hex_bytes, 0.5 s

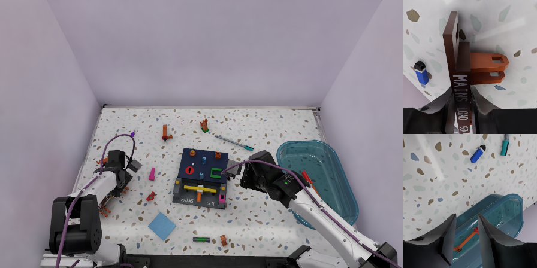R 200 817 370, -17 82 54, 27 -49 83, 29. L -372 965 376, -27 92 27, 80 37 -47, 18. Camera 996, -1 83 56, 100 1 0

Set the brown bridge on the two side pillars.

A6782C8218BAA8B9F71D28317AB67F81B82771AFFF
